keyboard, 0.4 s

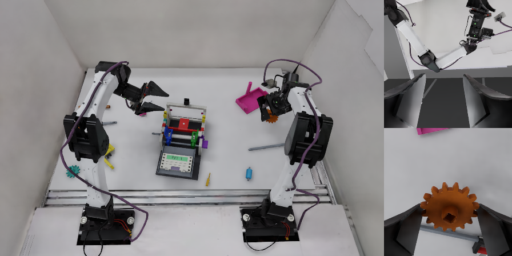R 352 863 600, -18 91 37, 92 2 39, 74. L -108 680 531, 86 50 -13, 24 -15 96, 55. Camera 946, 0 85 53, 100 0 0

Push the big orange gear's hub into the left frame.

R> a42 r9 w19 i5 j4 x41 L> d2 f18 w2 k1 q2 j2
